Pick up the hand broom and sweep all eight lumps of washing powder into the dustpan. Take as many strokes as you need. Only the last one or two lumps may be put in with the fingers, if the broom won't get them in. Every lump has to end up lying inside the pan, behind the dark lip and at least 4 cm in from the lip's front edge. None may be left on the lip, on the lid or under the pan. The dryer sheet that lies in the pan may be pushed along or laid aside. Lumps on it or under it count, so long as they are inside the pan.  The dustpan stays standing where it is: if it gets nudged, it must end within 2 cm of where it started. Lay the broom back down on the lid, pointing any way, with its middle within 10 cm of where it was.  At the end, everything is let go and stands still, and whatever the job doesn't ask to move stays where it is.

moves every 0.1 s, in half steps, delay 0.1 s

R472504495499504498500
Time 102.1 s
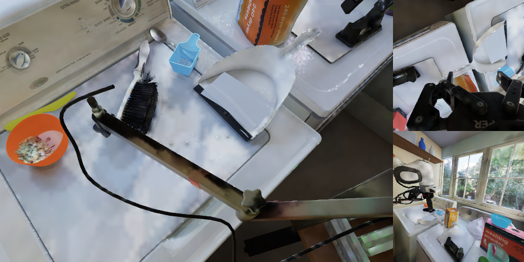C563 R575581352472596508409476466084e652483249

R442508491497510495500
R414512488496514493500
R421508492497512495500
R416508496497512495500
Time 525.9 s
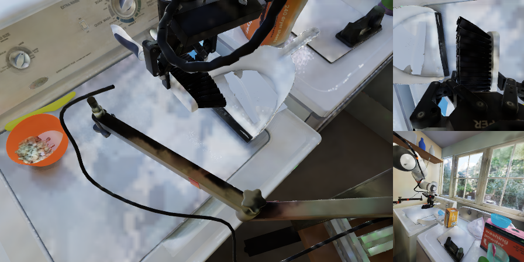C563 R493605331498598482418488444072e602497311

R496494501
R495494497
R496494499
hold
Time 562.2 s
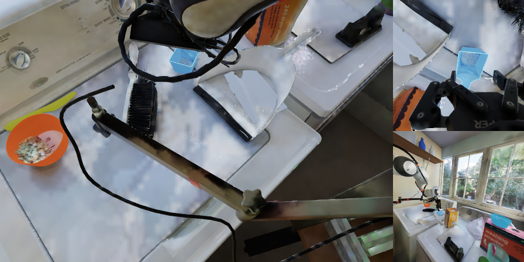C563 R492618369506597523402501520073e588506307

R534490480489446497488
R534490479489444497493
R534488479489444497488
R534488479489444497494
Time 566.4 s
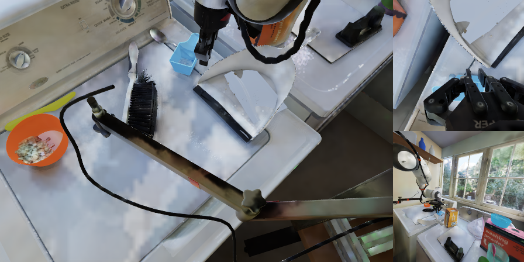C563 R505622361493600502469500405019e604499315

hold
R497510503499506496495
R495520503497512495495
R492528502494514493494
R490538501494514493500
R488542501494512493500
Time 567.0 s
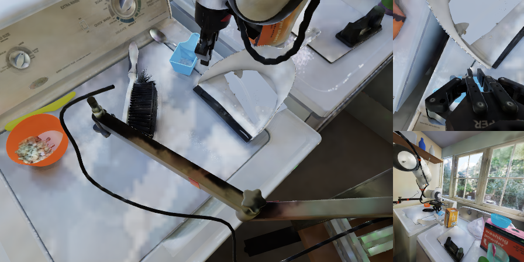C563 R506623361494600501466499406012e603499316

R484542502497508495500
R483538505497506495500
R483528507499506496500
R482526509
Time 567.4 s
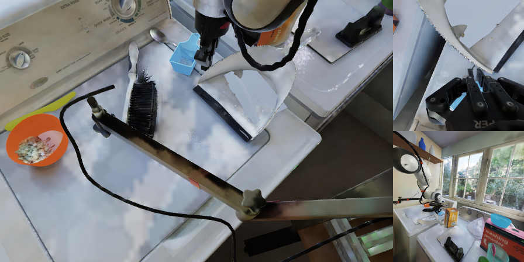C563 R506627360495600499464498407012e602501317

R482526509
R482530509
R482530509
R482526509
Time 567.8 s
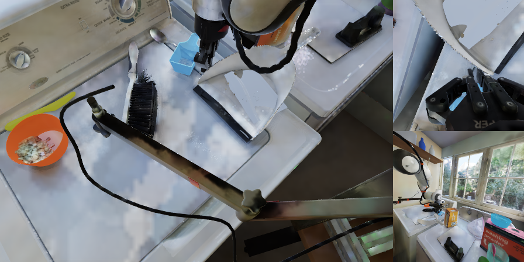C563 R506629360496600499463497407012e601502317

R480522512
R480518512
R480516512
R480514512
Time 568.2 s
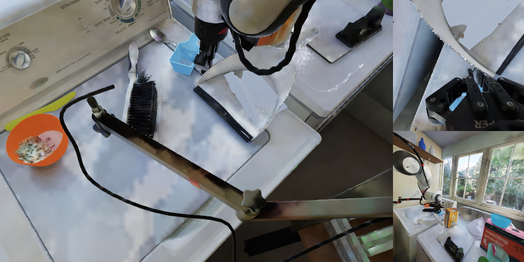C563 R507630360496600498463497407012e601503318

R480514512
R484514510
R490512509
R496508507
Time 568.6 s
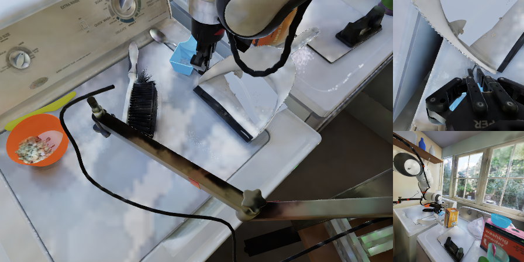C563 R505631361496600499461498408012e599504318

R499502504
hold
R502494499
R503496497
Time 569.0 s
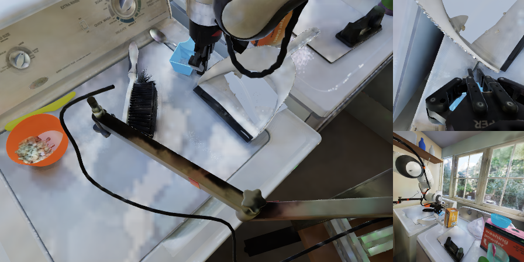C563 R504632362496600500461498408012e598506319

R505496497
R505496497
R505496497
R505496497
R505496497
R505496497
R505496497
R505496497
R505496497
R505498497
R505498497
R503500497
R504500499
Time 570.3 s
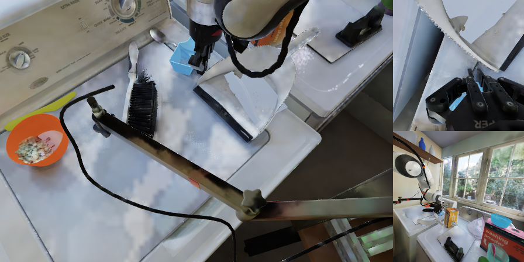C563 R504632362496600500461498408012e599505319

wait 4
R500504500
R498508501
R498512501
R499514502
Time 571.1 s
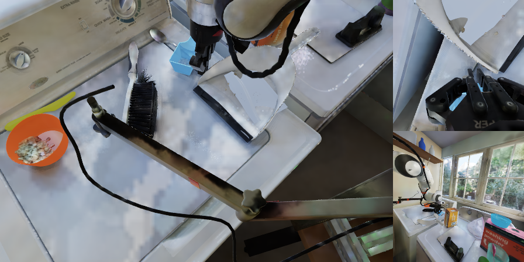C563 R504632361497600500461498408012e599505319

R497518503
R495520503
R493522506
R491524506
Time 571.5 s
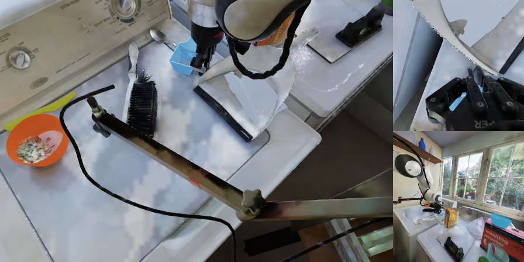C563 R505633361497600499462498408012e599505319

R489526507
R489528507
R488526507
R486522508
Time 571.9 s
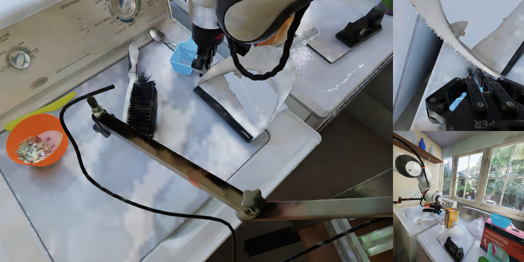C563 R506634361498600499461498408012e598505319

R483520507
R483518507
R483518507
R500500500500500500500
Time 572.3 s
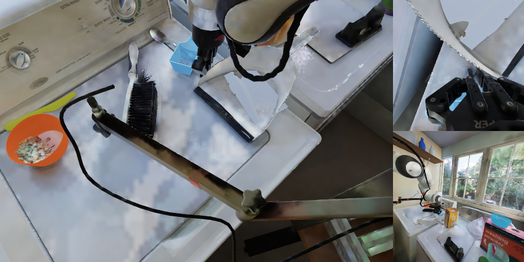C563 R506635361498600499461498408012e598506319

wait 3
R500500500
R498498501
R496498501
R493498504
R489498505
R485498506
R485498506
R487500506
R489502505
R491502506
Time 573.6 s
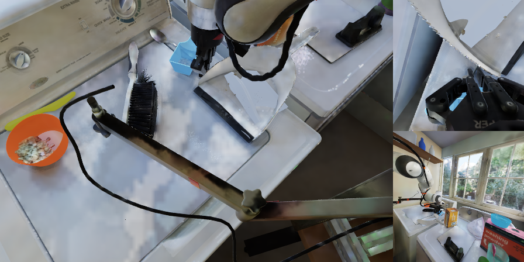C563 R505634361498600499462499408012e598506319

R493504504
R493504504
R494506502
R496504501
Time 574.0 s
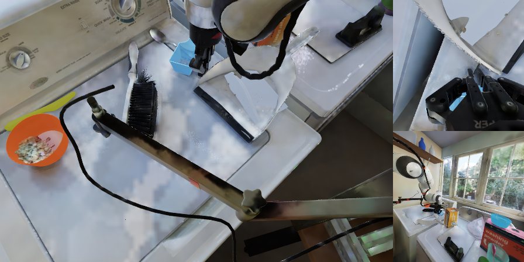C563 R504634361498600499462499408012e598506319

hold
hold
hold
hold
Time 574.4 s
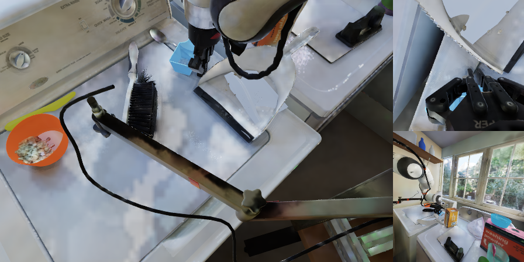C563 R504635362498600499461499408012e597507320

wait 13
R501500498500500500488
R501500498500500500488
R501500498500500500491
hold
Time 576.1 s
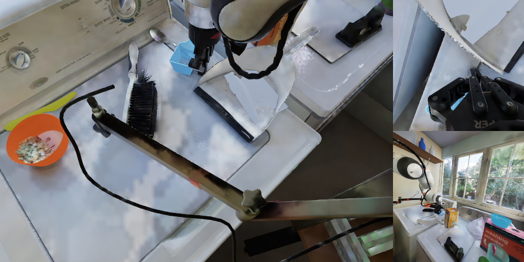C563 R504635362498600499461498408002e597507320

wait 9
R501494498
R501486498
R501472498
R502456499
R505444503
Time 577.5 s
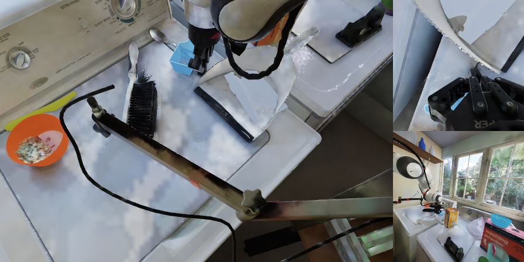C563 R504633361498600499461498408002e598506319

R508436508
R511450510
R511468510
R511486510
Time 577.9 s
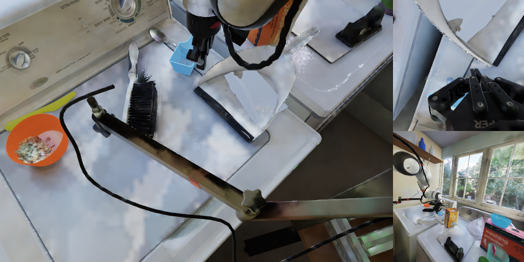C563 R503626360498600499461499408002e599503317

R509496510
R509498512
R507496511
R505496509
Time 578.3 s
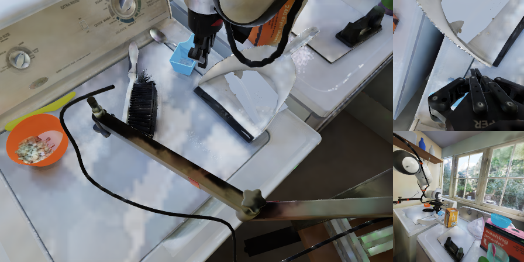C563 R504625361498600499461499408002e600502316

R501496504
hold
R498498499
hold
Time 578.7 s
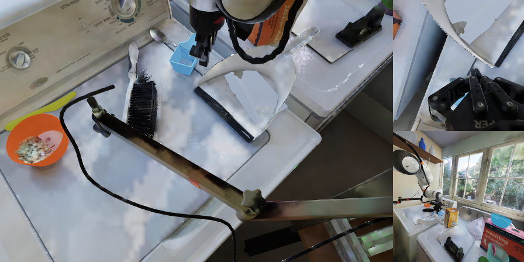C563 R505625361498600499461498408002e600502317

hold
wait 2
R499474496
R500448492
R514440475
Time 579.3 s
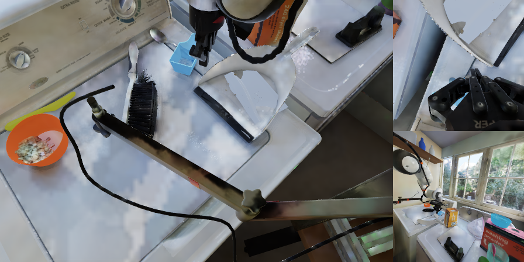C563 R505623361498600499461498408002e601501316

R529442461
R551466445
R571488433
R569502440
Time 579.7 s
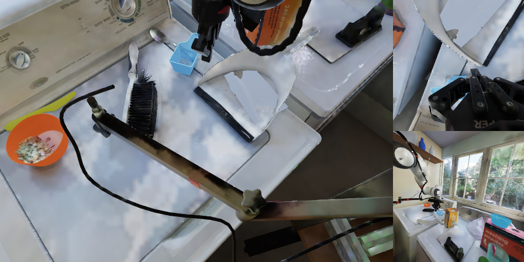C563 R507616355499600498461498408000e604496311

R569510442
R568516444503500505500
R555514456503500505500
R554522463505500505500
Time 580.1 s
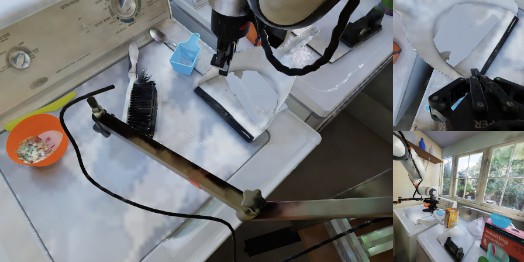C563 R517617346501600497461497408000e609491305

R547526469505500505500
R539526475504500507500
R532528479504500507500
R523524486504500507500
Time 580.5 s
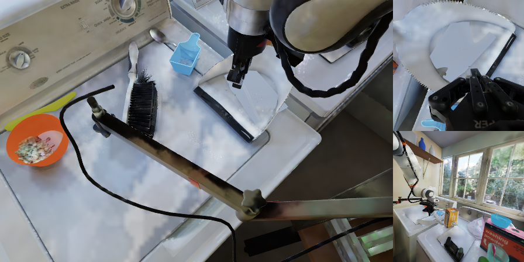C563 R525622341501600497461498408000e612488301

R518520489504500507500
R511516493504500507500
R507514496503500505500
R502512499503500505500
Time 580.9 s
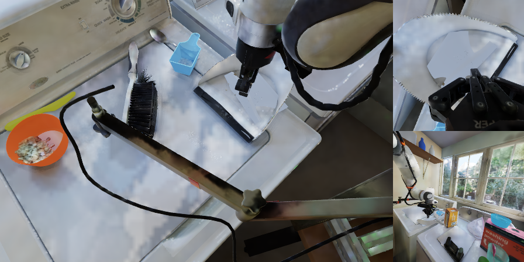C563 R529625338501600497461498408000e613487301

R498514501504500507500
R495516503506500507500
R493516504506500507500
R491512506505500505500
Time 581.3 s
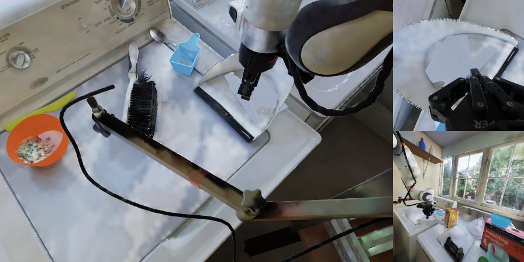C563 R530627337500600497461497408000e613487301

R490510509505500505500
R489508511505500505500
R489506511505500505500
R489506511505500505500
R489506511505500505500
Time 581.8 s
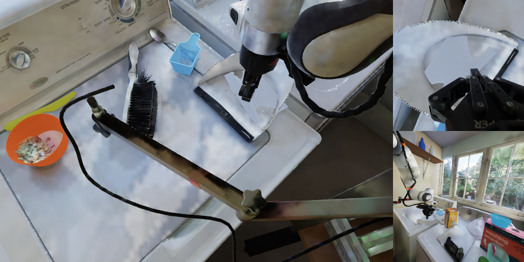C563 R530628337500600497461497408000e613487301

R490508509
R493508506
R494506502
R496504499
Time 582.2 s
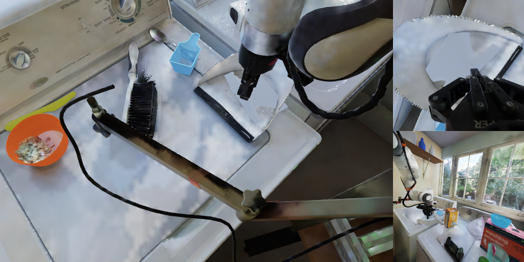C563 R529628338498600499462499408000e612488301

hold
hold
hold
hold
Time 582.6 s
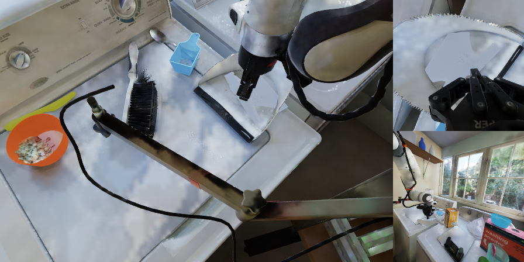C563 R529629338498600499461499408000e612488302

hold
R484456509500500500514
R472412518500500500507
R455402533499500498508
R448404537
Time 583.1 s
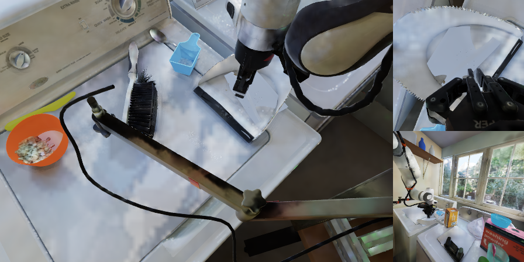C563 R526624340497600501461500408009e612488301

R446422537
R442444538493498498500
R437460542491496498500
R433472545491496498500
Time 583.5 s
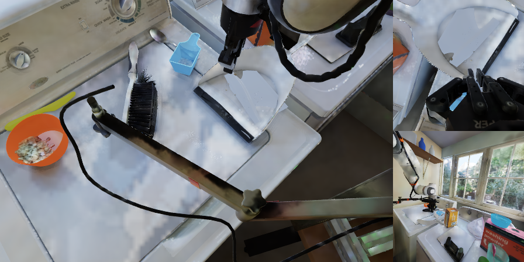C563 R518612348497600503460502409010e612488301

R446486537491494496500
R452490536493494496506
R459492532493494496506
R462490529495494495505
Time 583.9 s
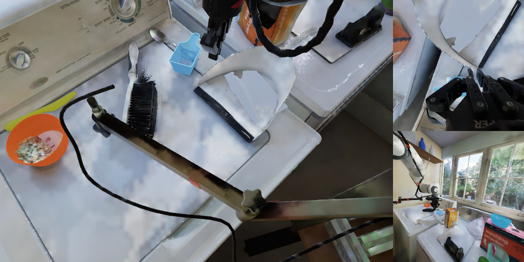C563 R509608354496600502459500409014e609491306

R467490525495494495500
R475492521495494495500
R480494518495494495500
R483494515495494495500
